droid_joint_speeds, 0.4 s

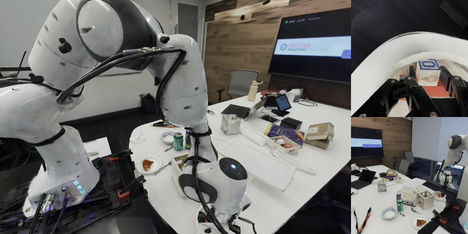R joints -39 47 -3 -122 13 169 -91, 385 -357 36, 0 1 -100, -60 80 0, 43. Camera 126 -511 649, 46 77 -44, 86 -52 0

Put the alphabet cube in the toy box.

[0.01, 0.00, 0.00, 0.00, 0.01, 0.00, -0.01, 0.51]
